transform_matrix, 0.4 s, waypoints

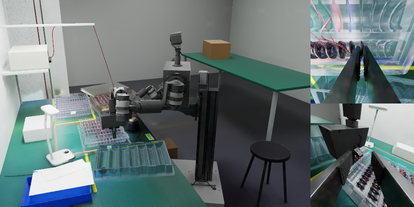R 435 154 187, 51 81 -30, 86 -48 16, 33. L 461 273 52, 0 -1 -100, -90 -44 0, 4. Base. Camera 21 1835 865, 10 -93 -34, -99 -11 0
right matrix: 0.011 0.861 0.509 0.435 0.340 -0.482 0.808 0.154 0.941 0.164 -0.297 0.187; gripper: 0.033
left matrix: 0.443 -0.896 -0.001 0.461 -0.896 -0.443 -0.005 0.273 0.004 0.004 -1.000 0.052; gripper: 0.004
base: 0.000 0.000 0.000

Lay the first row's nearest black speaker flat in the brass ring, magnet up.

right matrix: 0.025 0.859 0.511 0.436 0.346 -0.487 0.802 0.153 0.938 0.157 -0.310 0.186; gripper: 0.032
left matrix: 0.441 -0.897 -0.003 0.460 -0.897 -0.441 -0.017 0.272 0.014 0.011 -1.000 0.067; gripper: 0.000
base: 0.000 0.000 -0.001
